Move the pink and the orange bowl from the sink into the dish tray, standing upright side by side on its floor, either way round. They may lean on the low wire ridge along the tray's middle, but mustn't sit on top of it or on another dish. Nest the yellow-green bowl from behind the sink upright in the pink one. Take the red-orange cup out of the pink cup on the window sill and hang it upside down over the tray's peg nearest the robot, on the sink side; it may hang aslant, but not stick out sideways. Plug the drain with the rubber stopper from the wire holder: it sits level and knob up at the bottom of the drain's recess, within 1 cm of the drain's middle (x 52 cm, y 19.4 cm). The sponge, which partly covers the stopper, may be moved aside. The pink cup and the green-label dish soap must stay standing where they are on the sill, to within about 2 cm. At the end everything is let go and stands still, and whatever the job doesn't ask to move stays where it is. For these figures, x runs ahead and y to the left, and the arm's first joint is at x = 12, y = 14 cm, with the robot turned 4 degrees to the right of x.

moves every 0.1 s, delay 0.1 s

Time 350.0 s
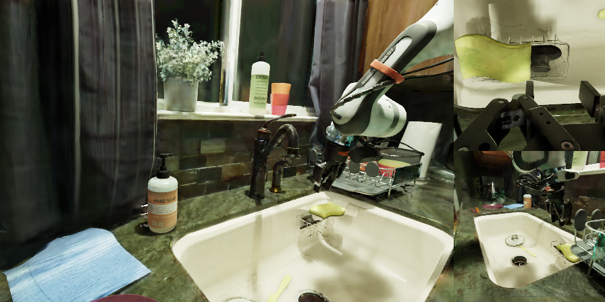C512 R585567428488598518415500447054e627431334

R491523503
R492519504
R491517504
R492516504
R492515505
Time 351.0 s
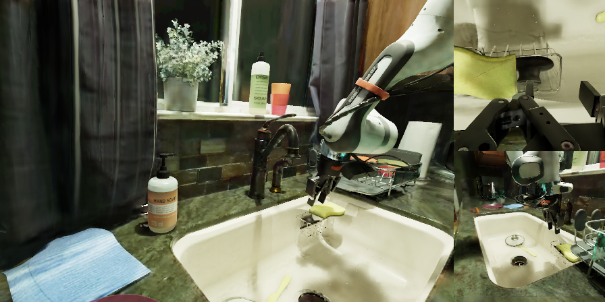C512 R581577426489598518415500448054e621435339

R496507509
R496505509
R497505509
R497505508
R497505507
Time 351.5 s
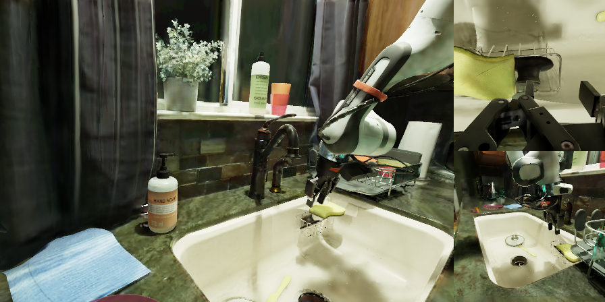C512 R580578426489598519415500448054e620435340

R498504505
R499503503
hold
hold
R501498499
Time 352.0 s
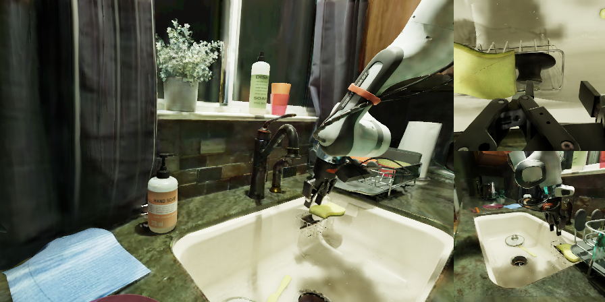C512 R579580428489598519415500448054e618437342

R501498499
R502498499
R502498499
R501498499
R501498498
R500498498
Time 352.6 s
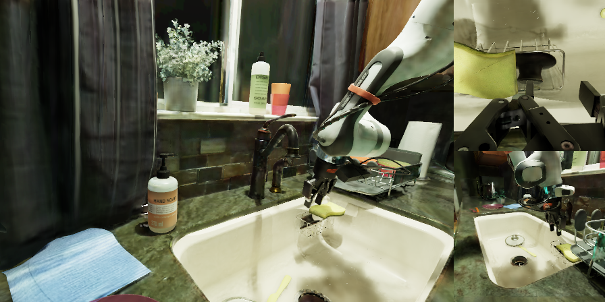C512 R579580428489598519415501448054e618437342

R500498498
R500498498
R501498498
R501499498
R501499498
R501500497
R501500497
R501500497
R501500498
hold
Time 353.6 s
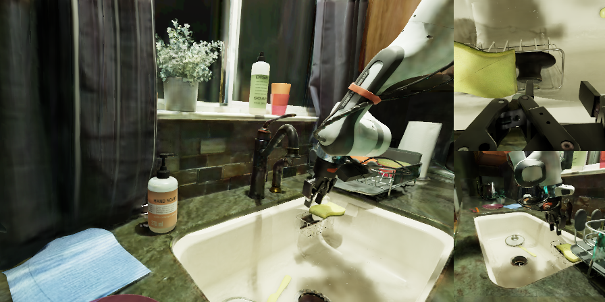C512 R579579428489598519415501448054e618436341

hold
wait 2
R497512503498500499500
R494523506496500498500
R491534511495500497500
R487542517494500497500
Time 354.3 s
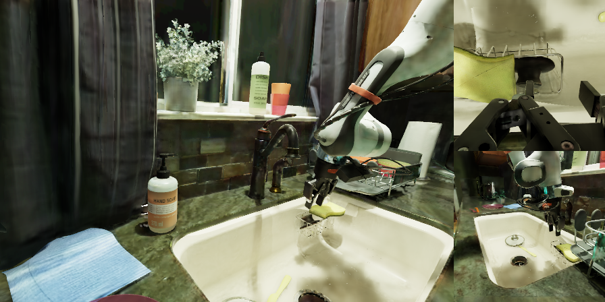C512 R580581427490598517415500448054e618437342

R489538521495500497500
R492530522495500498500
R500520525497501496500
R506513527498501495500
R510509528502502489500
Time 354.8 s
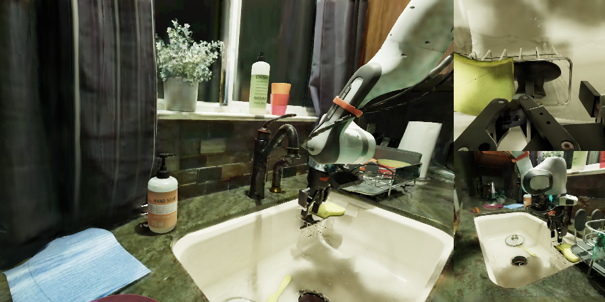C512 R578589430494599511415501448054e613443348

R512508527505502483500
R507509522507503480500
R501510518507502480500
R495514513505502485500
R493516511502502490500
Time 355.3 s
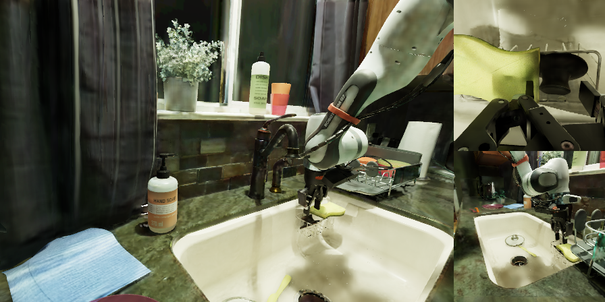C512 R583589435511598515416518449054e605446346

R495520512498501494500
R499523513495501497500
R500525514491501501500
R498528513488501506500
R497524512488500508500
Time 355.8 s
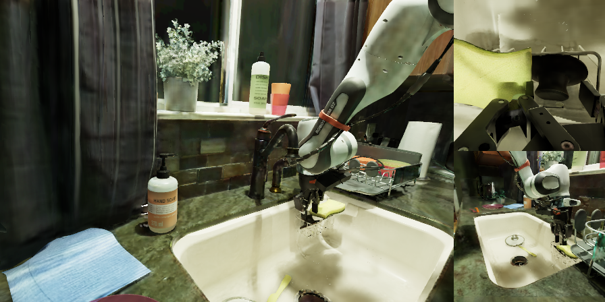C512 R582594435516598510416519449054e601450348

R497519512490500509500
R495514509493500507500
R493512507496500504500
R492511505498500502460
R492511504498500501460
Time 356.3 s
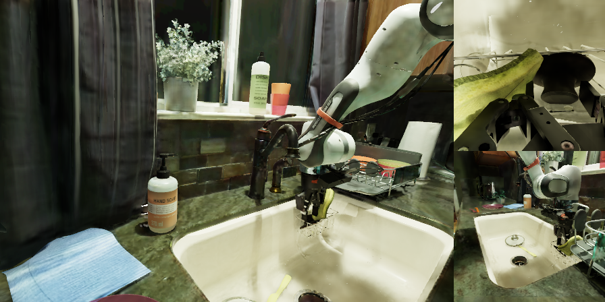C512 R583596437509600501415508448052e605452355

R493511504499500501460
R496511506499500501460
R496511506499500501460
R496511506500500501460
R496511506
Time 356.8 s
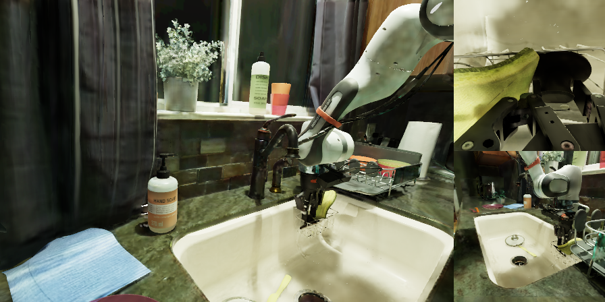C512 R582596437508600499415506448040e606452355

R496511505
R496511505
R496511505
R495500506
R495489506500500502490
R494474505499500505490
R493460504500500508490
R493449502501500513490
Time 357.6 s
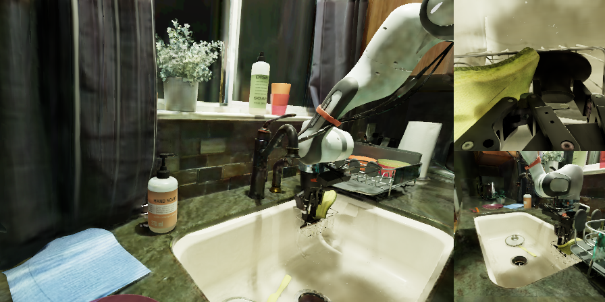C512 R582595437507600498415505448040e607451355

R493442500502500517490
R494453499503500514490
R496466498503500509490
R498482494502500505490
R498493492
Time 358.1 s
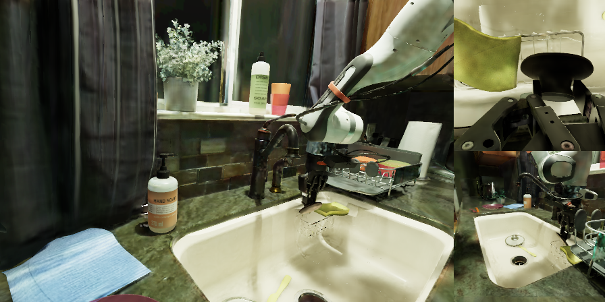C512 R580581439493600498415493448040e615444351

R499498492
R501499493
R502498496
R501496498
R501496500
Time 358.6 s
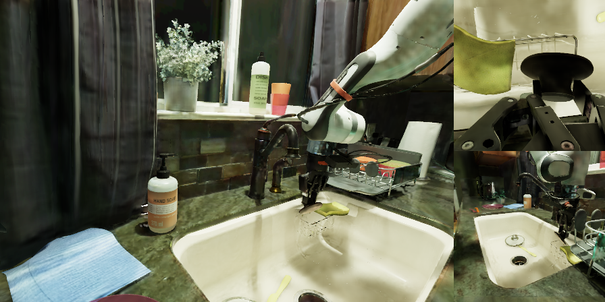C512 R580580437492600498415492448040e616443350

R500497500
hold
hold
R500502501
R500502501
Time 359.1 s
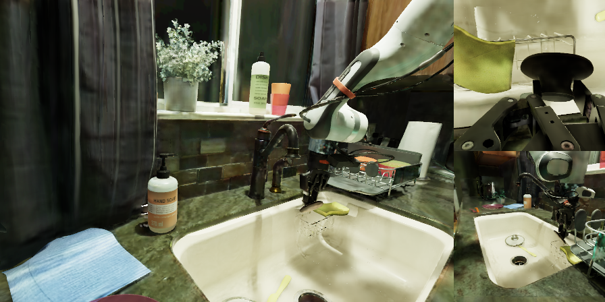C512 R580579436491600499415492448040e617442349

R500502502
R500502502
R500502502
R500502502
R500502502
R499502502
R499502502
R499502502
R499501502
R499501502
R499500502
R499499502
R499499502
hold
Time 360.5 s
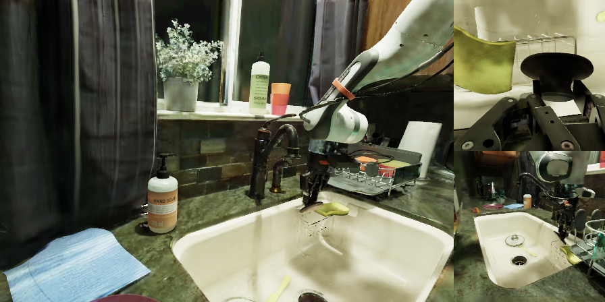C512 R580580437491600499415492448040e617442350

hold
hold
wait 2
R502499493500494497490
R504499487501488494490
R506498480501482490490
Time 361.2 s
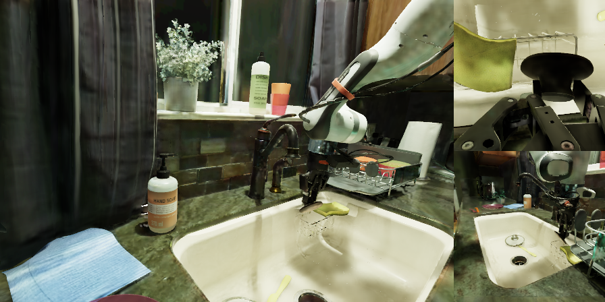C512 R580580437491600499416492446040e616442350

R509497474502478488490
R512495469502476486490
R515492467502475486490
R516490465502474487490
R517489464502474488490
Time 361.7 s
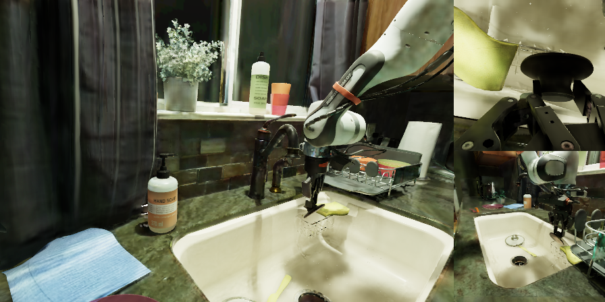C512 R580581432503600501431503428040e615441347

R516492462502473491490
R515496460501473493490
R511502458501472498490
R509508456500472501490
R507517450498473504490
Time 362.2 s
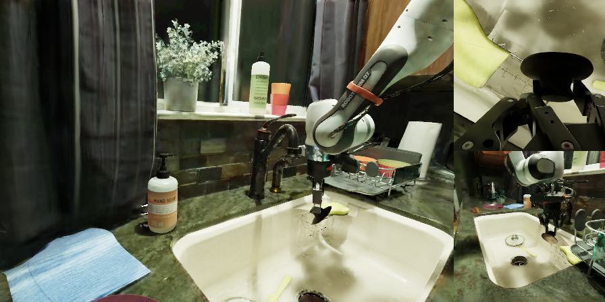C512 R582580422512599506462510408040e616437342

R505524445496473507490
R504532441495474508490
R502530447495474510490
R501525454496475511490
R500523458496475512490
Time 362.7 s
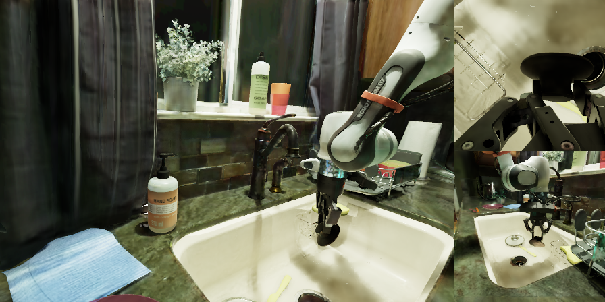C512 R581589406502600503491503400040e618436340

R499523460497475512490
R499524461497475511490
R499525461497475511490
R499526461497475512490
R497527466497478515490
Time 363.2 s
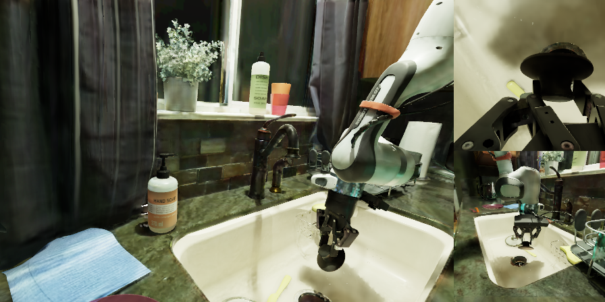C512 R579598391487599495522498403040e622438347

R496528471496481518490
R495529481495488522490
R493529489495493525490
R490529494494496527490
R485528496494498527490
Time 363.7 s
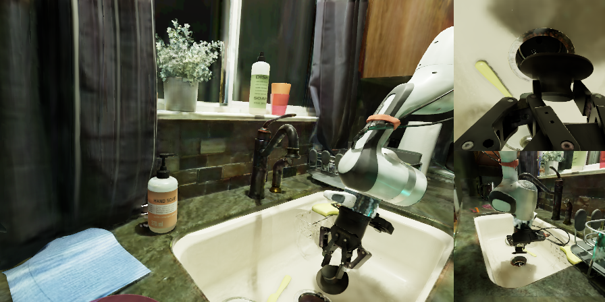C512 R578607382468593484544499410040e640448364

R483521499496499521490
R481518500496499519490
R481514498497499517490
R483511497497498516490
R486510496497497514490
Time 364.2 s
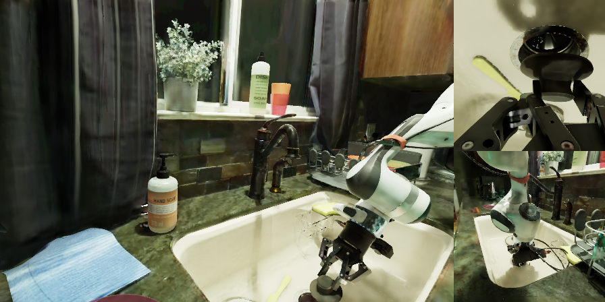C512 R576616382444580477543505410040e666470377

R489506495498497511490
R491505495498497510490
R492505493497497510490
R493506492497497511490
R495506492497497510490
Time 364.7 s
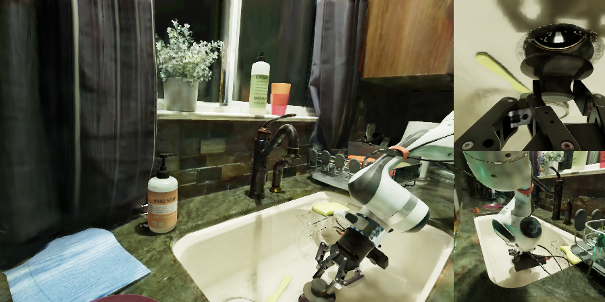C512 R573619382435572476542508410040e676481378

R497505492498497507490
R498504491498497504490
R499502490499496502490
R500501490499495501490
R501501490499495501490
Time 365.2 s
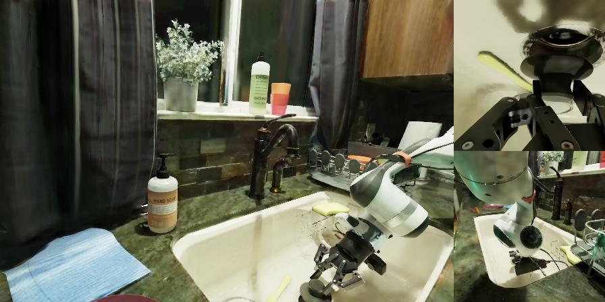C512 R571620383430567475541510409040e681488378

R502501490499495500490
R503502491499497500490
R503502493
R502501495
R501500497
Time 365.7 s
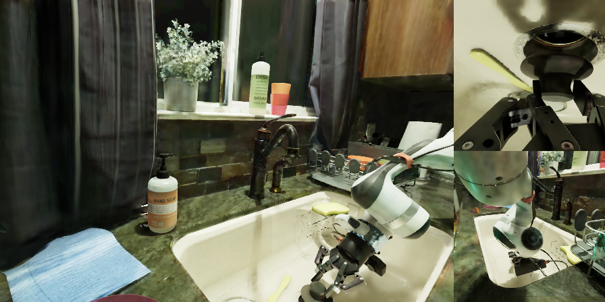C512 R571620381430566473544510411040e681488377

R500499498
R500499498
hold
hold
hold
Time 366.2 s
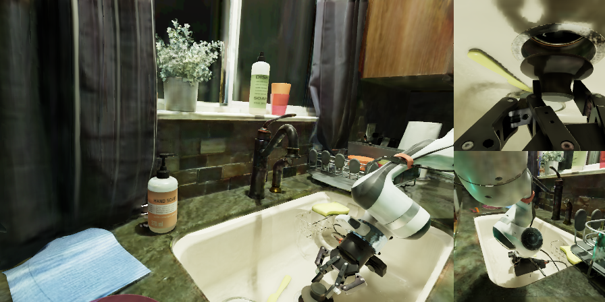C512 R572620380430566472544509411040e681488377

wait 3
R500502501
R499505500
R499507500
R498510500
R497512500
R496513501
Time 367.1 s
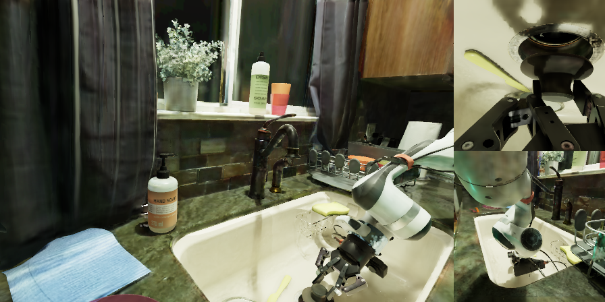C512 R572621379430566471545508411040e681488378

R496514503
R496514504
R496514506
R496514506
R496515506
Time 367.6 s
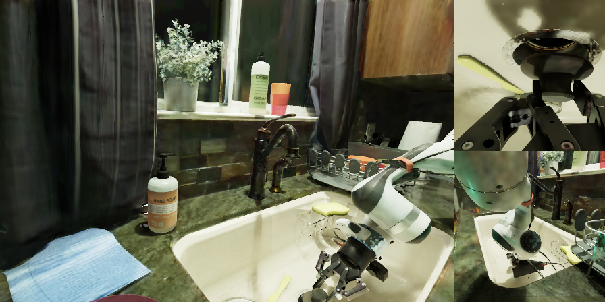C512 R572623378431566471545508411040e680490378

R496515506
R496516506
R496517505
R496515505
R496516505
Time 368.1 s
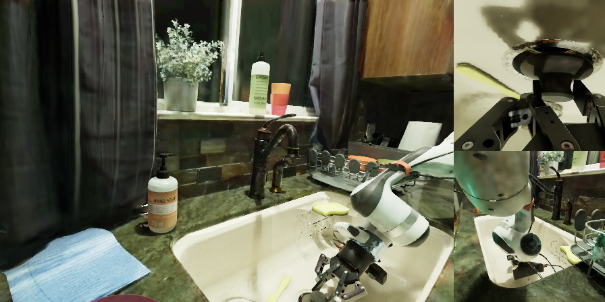C512 R572626378431566471545507411040e680492379

R500500500500500500490
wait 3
R499493500
R499487501
R498480502
R498475503
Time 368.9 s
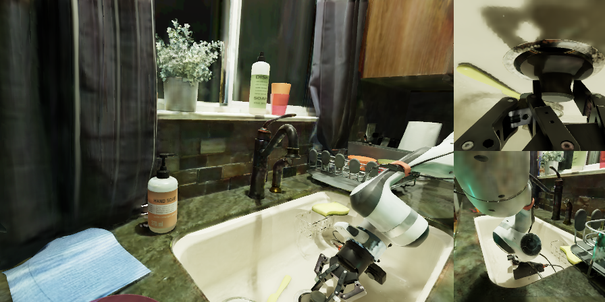C512 R571625379431566471545507411040e680492379

R499479503
R501485501
R502490500
R502493500
R501494500
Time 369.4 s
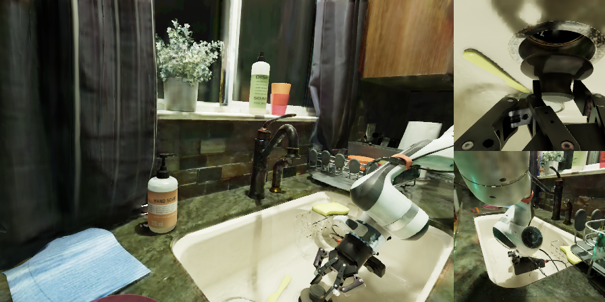C512 R571621379431567471545508411040e679488378

R501494501
R501494501
R500495501
R500497501
hold
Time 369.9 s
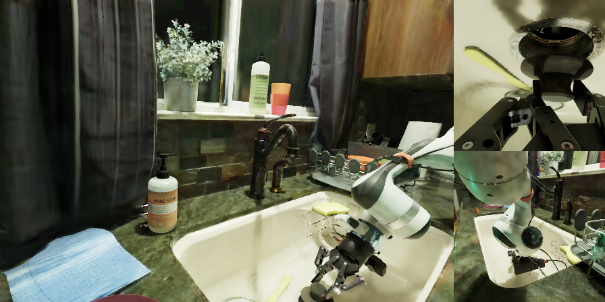C512 R571620379431566471544507411040e680487378

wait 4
R500504500
R499507500
R499509500
R499512500
R499515500502499500490
R499516501
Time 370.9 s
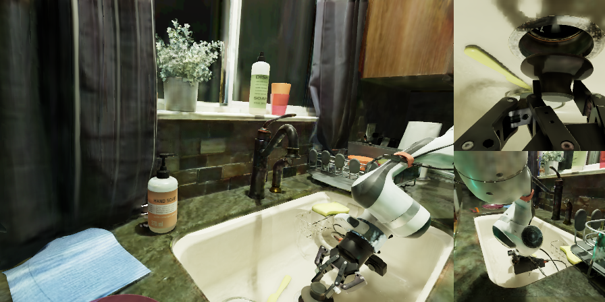C512 R571619379431566471544507410040e680487377

R498518501
R498520503
R497519504
R497519504
R497519504
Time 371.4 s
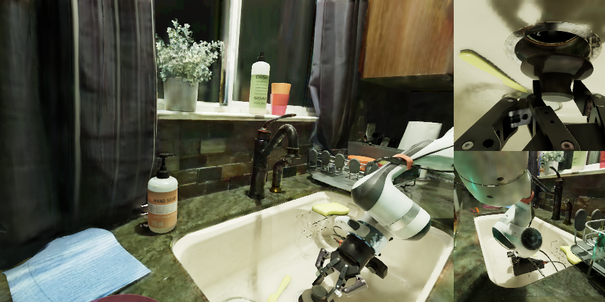C512 R571621379431566470545507411040e680488378

R497519504
R497519504
R497520504
R497520504
R497522504
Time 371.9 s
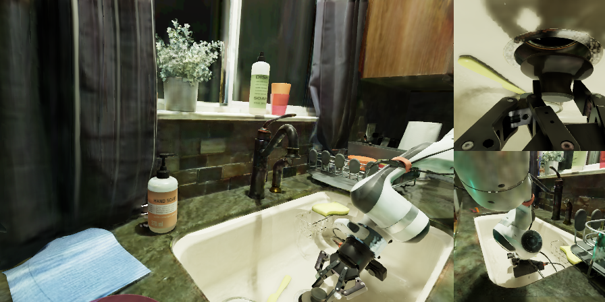C512 R571623379431566470545507411040e680489378

R497523504
R497521504
R496522503
R496522503
R497522503
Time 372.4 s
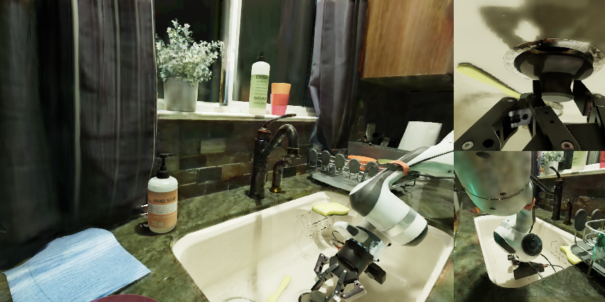C512 R571626379431565470545507411040e679492379

R497523503503500500490
R497525502
R497524501
R497522501
R498519501
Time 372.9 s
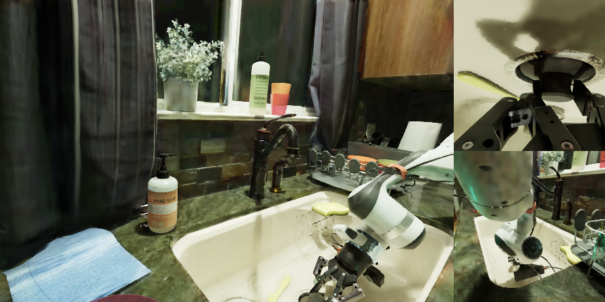C512 R571628379430565470544507411040e679494380

R498517501503500499514
R498516501503500499510
R498515501503500499510
R498513500
R498510501
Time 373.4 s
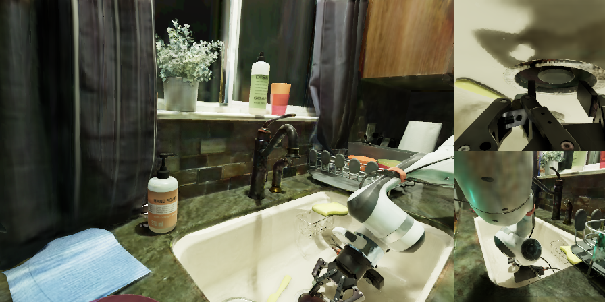C512 R571631379431566471545508411050e679497380

R499506501
R500502502
R501499502
R501498501
R501497500
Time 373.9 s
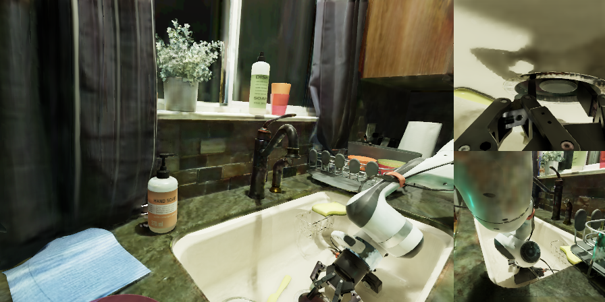C512 R570633379430566472544509411050e679500381

R501497499
R501497499
R501497499
R501497499
R501497499
R501497499
R501497499
R501497499
R501497499
R500497498
R500498499
hold
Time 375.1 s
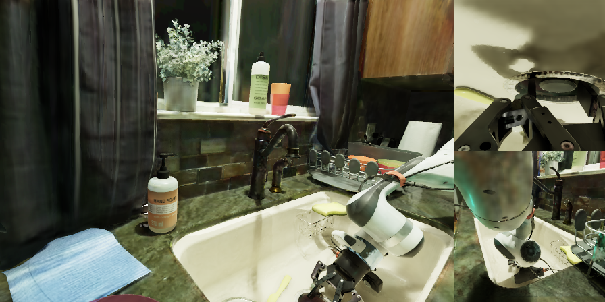C512 R571633379431567472545509411050e679499381

hold
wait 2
R501482501501503498500
R504465501503506495500
R504450505504511490500
R506443507503514486500
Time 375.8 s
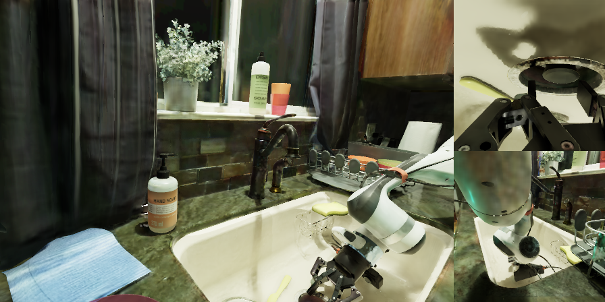C512 R570628380431568476542510410050e678495380

R506449510499517482507
R505458513496518480507
R503466518495519479511
R500470522495520478505
R497471524495521478509
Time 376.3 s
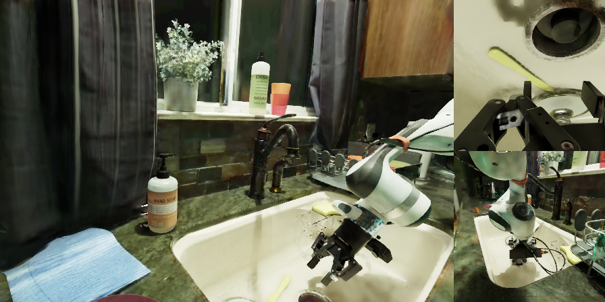C512 R569611385440579487522500402060e669474377

R496469526495521479500
R495467528496521479509
R494465530496521480505
R493464533495522480509
R491461534495522481505
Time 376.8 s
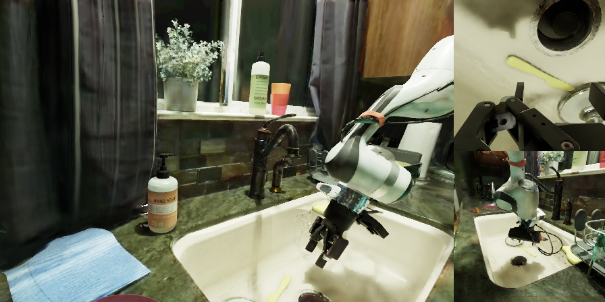C512 R568603390460591492495490401072e642451367

R488455535497523483510
R487452534498524485505
R492450535499525487508
R498449538501526489500
R505446543504526493505
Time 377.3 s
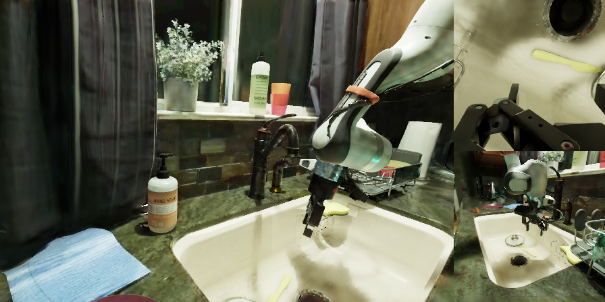C512 R565590400477597498467490406082e622438346

R509442546508525495500
R513440547512523499500
R515438546515522501500
R516438545517520504500
R517438544519518505500
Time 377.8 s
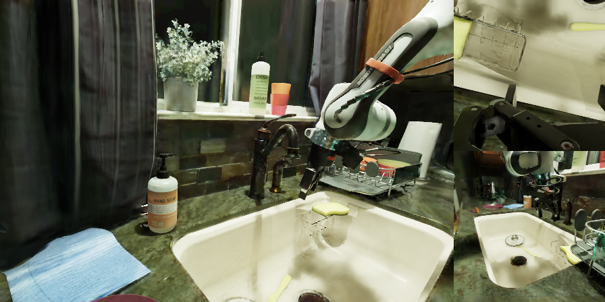C512 R569566419485597518437504423088e627431333

R518440542520517506500
R519441541521517506500
R518441541521517507500
R519441542521516507500
R520441544521516507500
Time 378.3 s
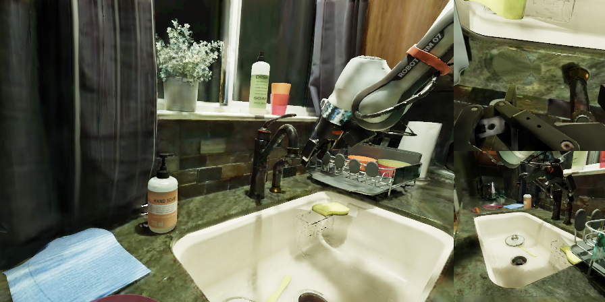C512 R576542436486588546420518442088e635427324

R520439547521517507500
R518438550522517507500
R515437552522516507500
R507436550522514509500
R502435549522513509500
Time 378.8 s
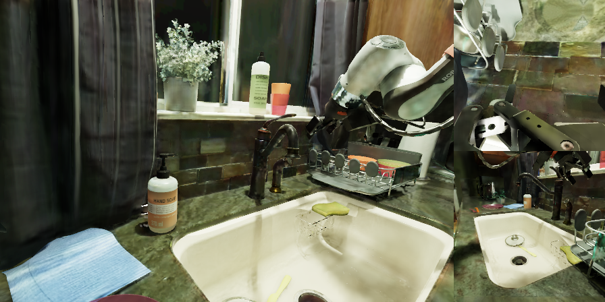C512 R584520450491570570408522466088e640426319

R490434544523509511500
R480434539523506512500
R466438529523500514500
R456442522522496515500
R447447515521492516500
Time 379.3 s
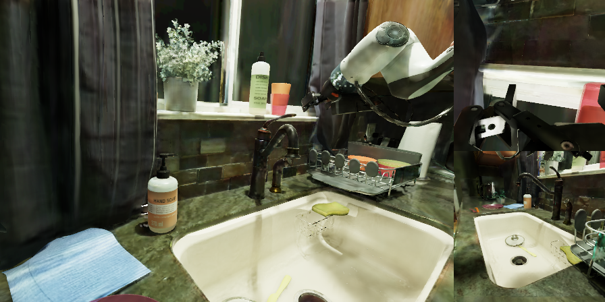C512 R580496461488546588403514479088e640425318

R440450510520489516500
R442457508517489514500
R446464507515490513500
R462478508509493508500
R475490509505496504500
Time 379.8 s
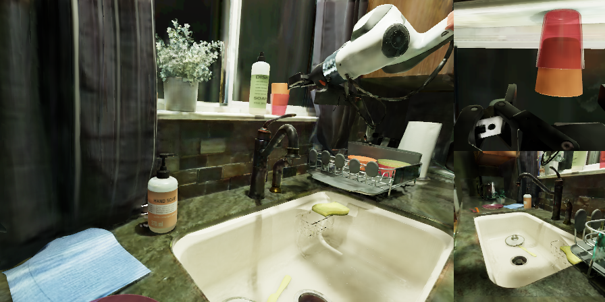C512 R563479461471521593405501470088e639425317

R486498510502498501500
R490502511
R490503511
R490503511
R491503510
